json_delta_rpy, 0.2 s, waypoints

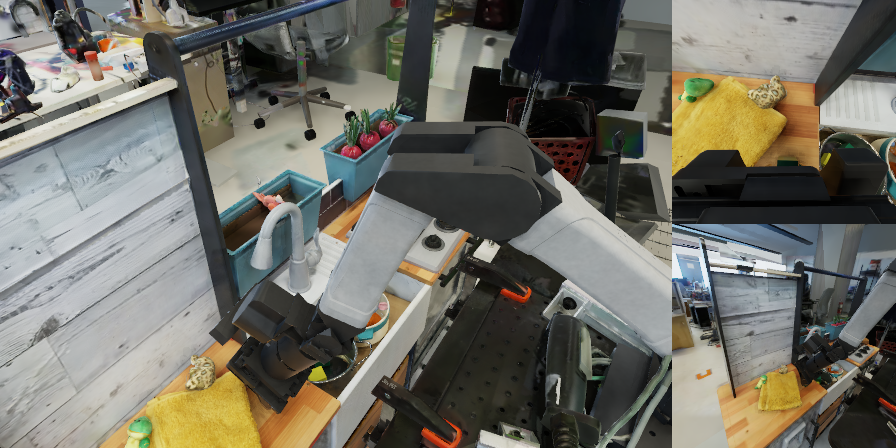R 449 168 132, 57 8 -82, 15 -99 1, 42. Camera 132 436 777, 47 -63 -61, -80 -60 0

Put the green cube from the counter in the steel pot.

{"arm": {"position": {"x": 2.2, "y": 1.1, "z": 5.2}, "rotation": {"roll": 0.4, "pitch": 0.1, "yaw": -0.2}, "grip": 0.00}}
